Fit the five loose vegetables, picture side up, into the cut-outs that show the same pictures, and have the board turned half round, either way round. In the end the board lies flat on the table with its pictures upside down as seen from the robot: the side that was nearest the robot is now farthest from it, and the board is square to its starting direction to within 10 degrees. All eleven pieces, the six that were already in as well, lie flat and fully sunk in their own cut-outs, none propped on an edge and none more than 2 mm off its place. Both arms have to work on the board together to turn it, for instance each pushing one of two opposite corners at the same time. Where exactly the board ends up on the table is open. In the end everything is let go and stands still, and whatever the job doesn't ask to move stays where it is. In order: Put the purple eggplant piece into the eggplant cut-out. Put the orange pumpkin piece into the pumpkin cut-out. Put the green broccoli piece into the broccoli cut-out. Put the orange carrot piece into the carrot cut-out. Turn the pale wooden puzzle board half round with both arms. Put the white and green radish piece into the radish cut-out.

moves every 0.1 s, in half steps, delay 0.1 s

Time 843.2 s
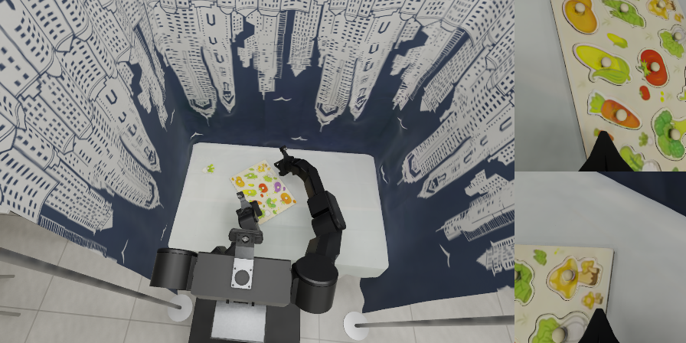C560 R529810439438564545572524565000e584764347 L497806385502571571591470528000e449802308

L477502558496514501500e447482564
L466494570501514504500
L473502566497514503500
L467508566495512503500
L464512570495512505500
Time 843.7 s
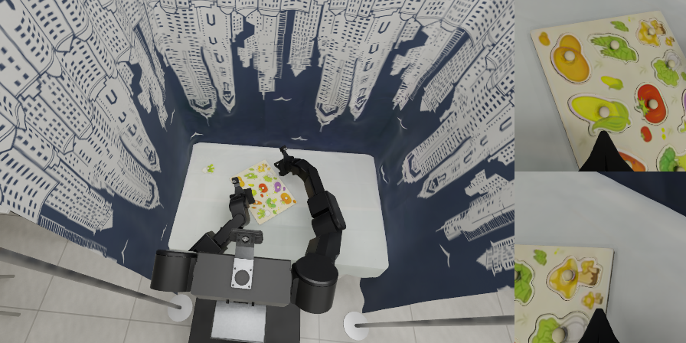C560 R529810439438564545572524565000e584764347 L493804399514571569594469514000e438798322

L461512563496508507500
L468516550495506505500
L477518540493506503500
L478516534495504503500
L479514528497502505500
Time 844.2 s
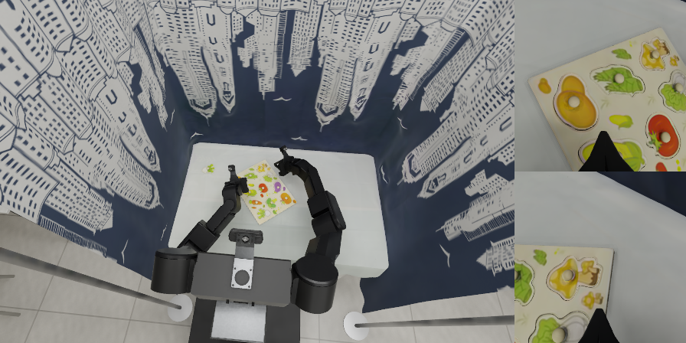C560 R529810439438564545572524565000e584764347 L488804412520573566595470504000e431794330

L486516517
L489516514495500503500
L489516514494502501500
L484514517
L482514518497500503500
